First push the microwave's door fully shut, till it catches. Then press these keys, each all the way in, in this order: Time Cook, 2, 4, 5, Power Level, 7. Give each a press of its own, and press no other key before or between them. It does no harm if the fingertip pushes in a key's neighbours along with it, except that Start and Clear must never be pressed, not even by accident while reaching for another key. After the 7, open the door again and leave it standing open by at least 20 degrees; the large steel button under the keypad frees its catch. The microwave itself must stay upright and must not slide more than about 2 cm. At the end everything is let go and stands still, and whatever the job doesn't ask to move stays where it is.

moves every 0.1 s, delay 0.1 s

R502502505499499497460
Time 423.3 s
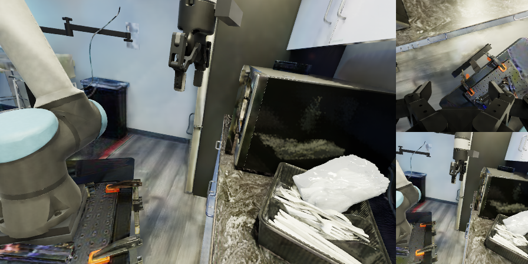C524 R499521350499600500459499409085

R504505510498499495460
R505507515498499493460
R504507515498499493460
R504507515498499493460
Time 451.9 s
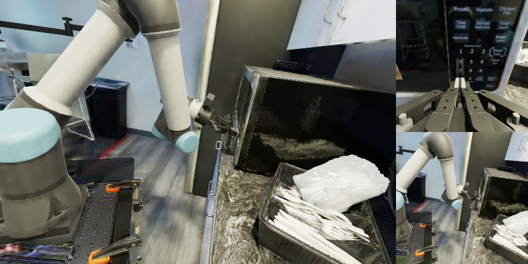C524 R547567402593534484483500402001

R502504500
R502503500
R502503500
R501504499
R501504499
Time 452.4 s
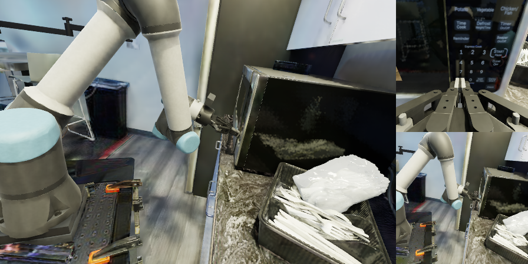C524 R547567402593534484483500402001

R501504499
R501504499
R501504499
R501504499
R501504499
R501504499
R501504499
R501504499
R501504499
R498503500
R496502500
R495501500
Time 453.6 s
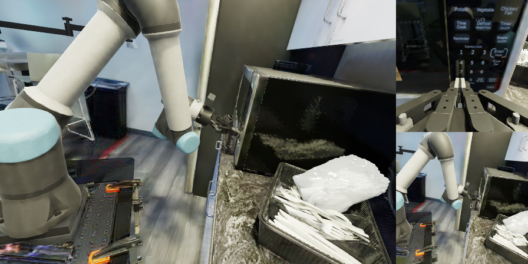C524 R547567402593534484483500402001

R496501500
R496501500
R497499500
R497496500
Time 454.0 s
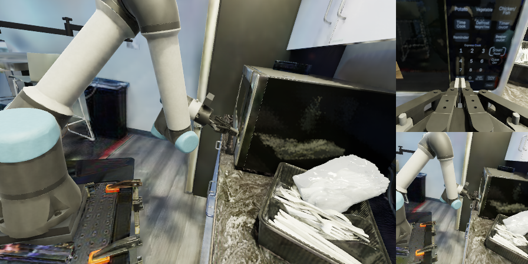C524 R546567402593534484483500402001

R499493500
R501492500
R502494500
R503498500
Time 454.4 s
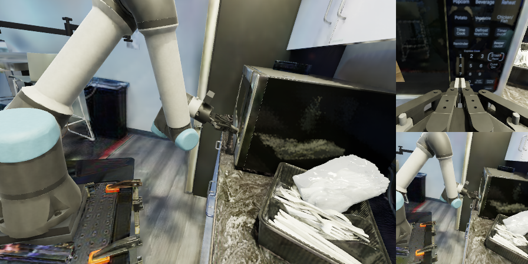C524 R546564402593534484483500402001

R502500499
R503501499
R502501499
R502501500
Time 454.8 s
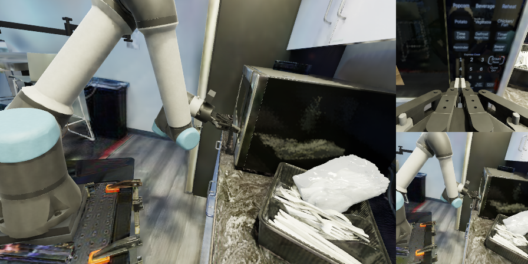C524 R547564402593534484483500402001

hold
hold
R501502499
R501502499
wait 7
R498502500
R495501500
R491501501
R489501501
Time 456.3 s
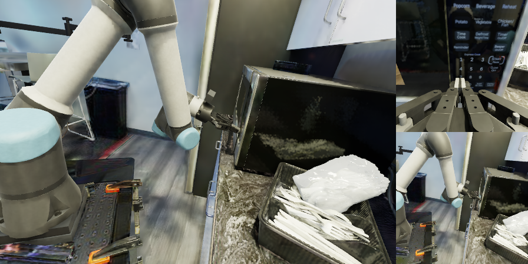C524 R546564402593534484483500402001

R491507499
R495511495
R497515493
R497516492
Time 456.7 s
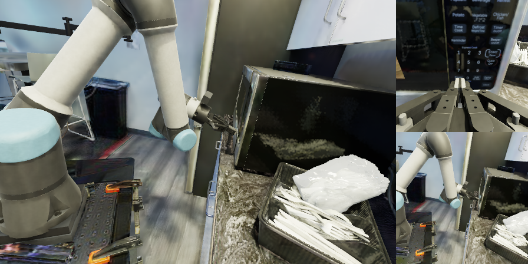C524 R544566402593534484483500402001

R497517492
R497518492
R497518492
R498515494
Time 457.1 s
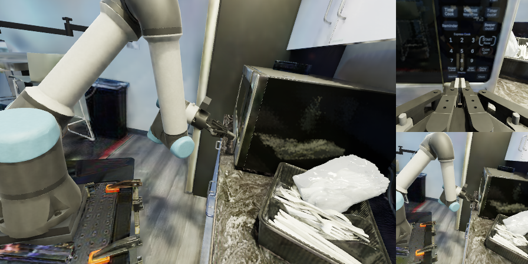C524 R543571399593534484483500402001

R498514493
R499515493
R498518491
R499518492
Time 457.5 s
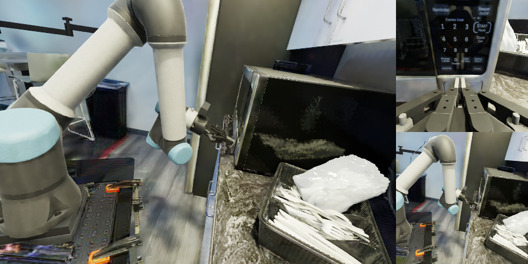C524 R543575397593534484483500402001

R498518491
R499518491
R498518491
R498515494
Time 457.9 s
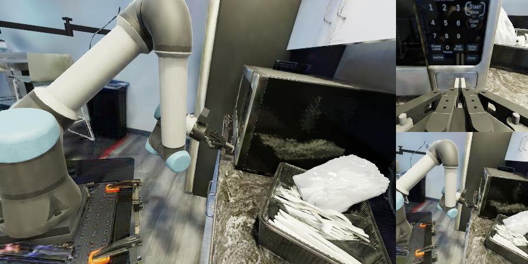C524 R543580394593534484483500402001

R501509496
R505505498
R507503498
R507503498
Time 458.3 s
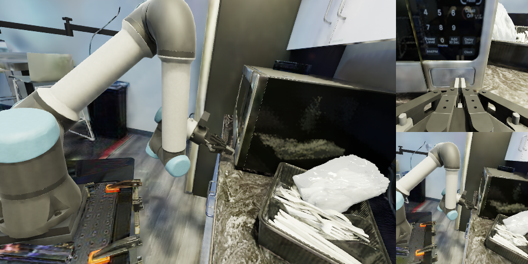C524 R544583393593534484483500402001

R504503498
R503503499
R500503499
R500503499
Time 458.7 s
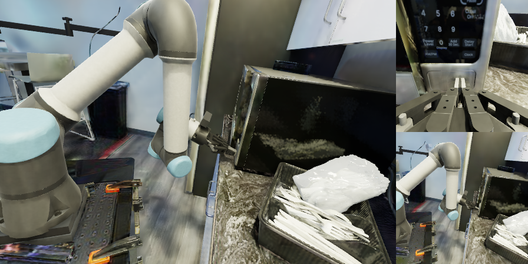C524 R545583392593534484483500402001

R487489501500491500499
R475475503500483499499
R466462508500477498540
R469460512500478498540
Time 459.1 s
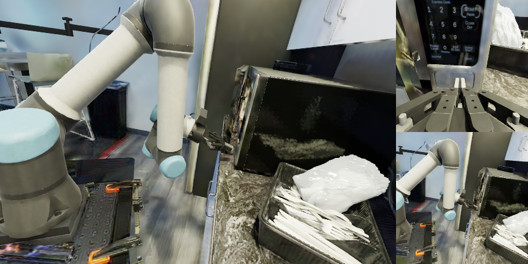C524 R540577393594533496496500400001

R473458518500478498540
R477456521501477497540
R483456526501477497540
R488456528501477497540
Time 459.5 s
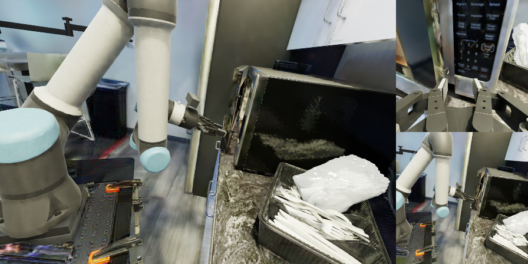C524 R531562400592531523524500403045

R497457531500478498533
R503458532500478498521
R504473521500486499509
R501487509500494499500
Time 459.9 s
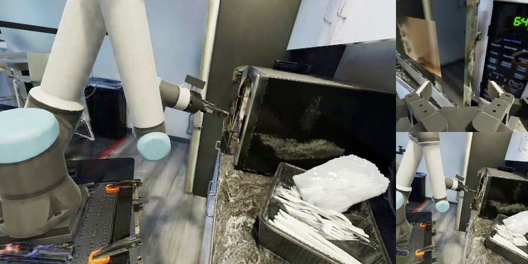C524 R530548411583528548550500413084

hold
hold
hold
hold
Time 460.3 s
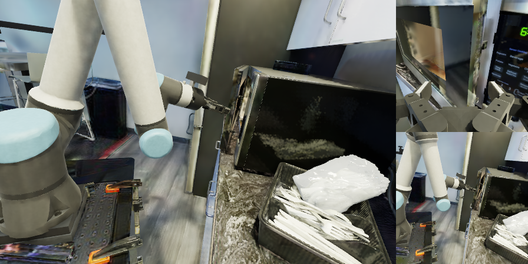C524 R530546412582528550552500414084

R505500503
R510500506
R514501509
R514502509
R513502509
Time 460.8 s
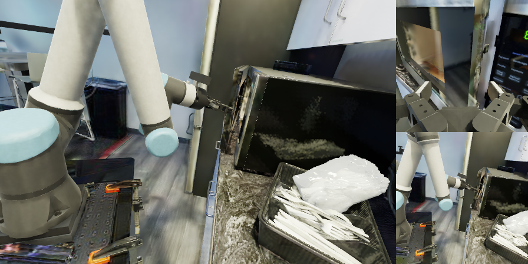C524 R533546414582528550552499414084

R513502509
R513502509
R515503510
R515503510
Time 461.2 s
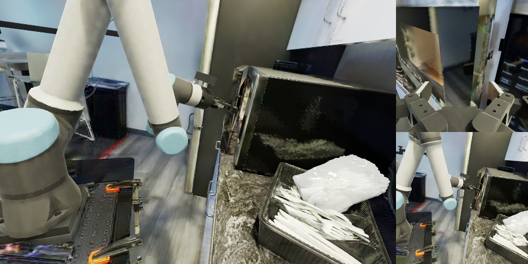C524 R538546417582528550552499414084

R514503510
R511502507
R501502508
R493503509
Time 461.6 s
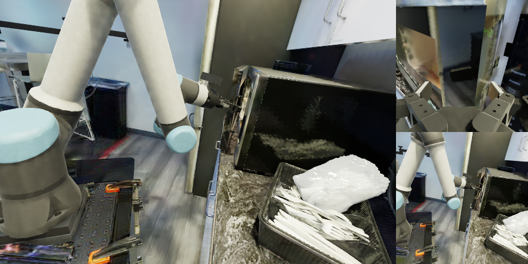C524 R542545420582527550552499414084

R489503509
R488503507
R486503505
R484502505
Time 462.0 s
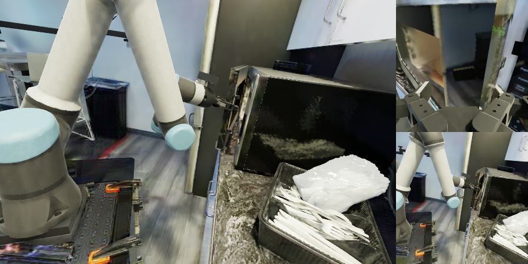C524 R539546422582528550552499414084

R484500505
R483500506
R483500506
R484500505
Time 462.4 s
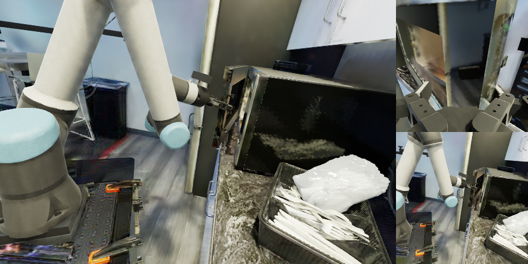C524 R533546424582528550552499414084

R485499505
R484499506
R484499507
R484499506
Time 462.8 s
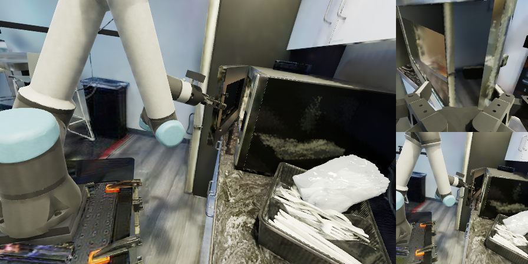C524 R528546426582528550552499414084

R484499506
R483500506
R484500506
R485500506
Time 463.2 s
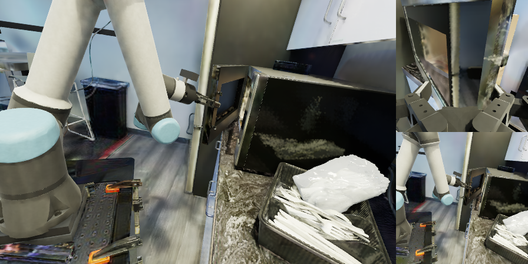C524 R522546428582528550552499414084

R485499507
R485499508
R485499508
R485500507
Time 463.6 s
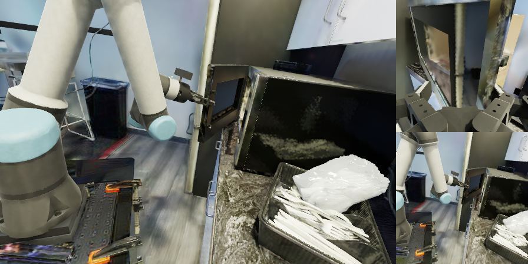C524 R517546431582528550552499414084

R484500507
R485500507
R485500508
R486500508
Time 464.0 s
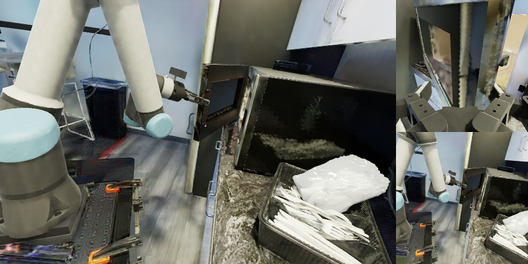C524 R512546433582528550552499414084

R485500509
R486500509
R486500509
R486501509
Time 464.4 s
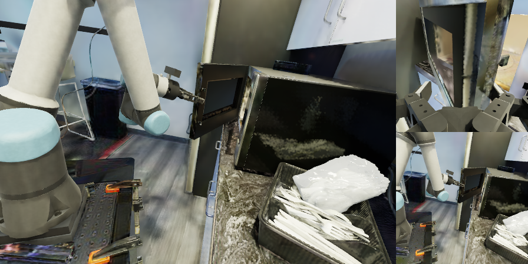C524 R507546436582528550552499414084

R487501509
R481486496
R476470484
R468457476
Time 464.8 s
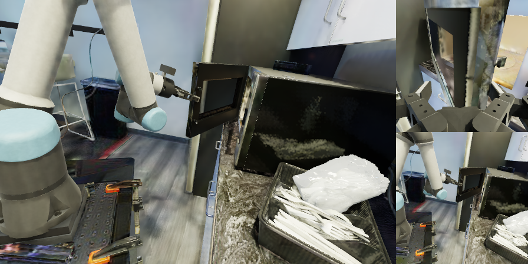C524 R501543437582528550552499414084

R467456477
R477472486
R490488494
hold
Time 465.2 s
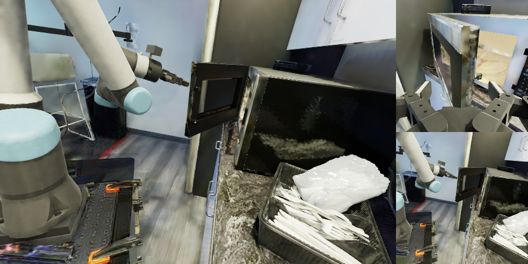C524 R491530430582528550552499414084

hold
hold
hold
hold
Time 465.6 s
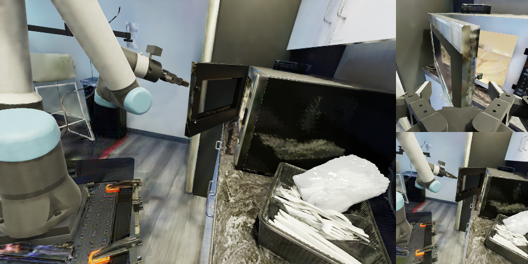C524 R491530430582528550552499414084

hold
hold
hold
hold
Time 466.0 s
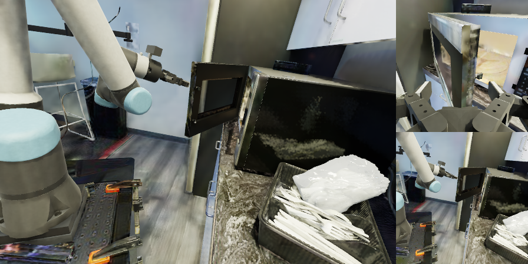C524 R491530430582528550552499414084

hold
hold
hold
hold
